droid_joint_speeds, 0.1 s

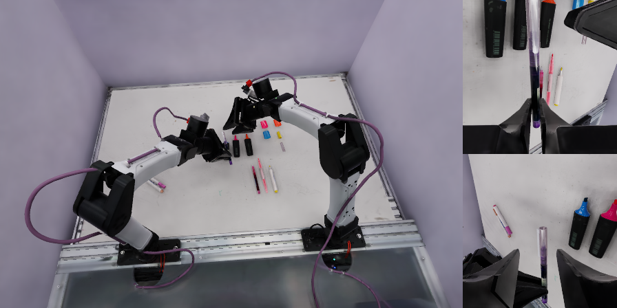R joints 25 115 87 -22 -33 40, 393 8 130, 25 73 -64, 7 -67 -74, 45. L joints -32 92 56 -13 14 -55, 299 29 105, 40 -55 -73, 14 -76 64, 9. Camera -137 27 889, 48 -2 -87, -7 -100 -2

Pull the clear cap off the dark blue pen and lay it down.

[0.00, 0.00, 0.00, 0.01, 0.00, 0.00, 0.48, 0.01, -0.01, 0.00, -0.01, 0.01, 0.00, 1.00]
